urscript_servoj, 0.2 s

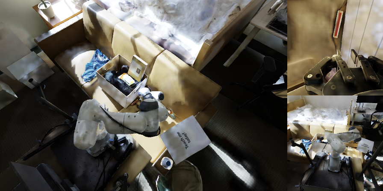R joints -48 88 37 -103 -28 159 -12, 511 110 -249, -5 62 -79, -8 78 62, 32. Camera 47 -350 1056, 33 31 -89, 68 -73 0
servoj([-0.8328, 1.5370, 0.6475, -1.7980, -0.4867, 2.7832, -0.2060])
rq_move(161)

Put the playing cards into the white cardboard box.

servoj([-0.7661, 1.5722, 0.6422, -1.7476, -0.4569, 2.8160, -0.1598])
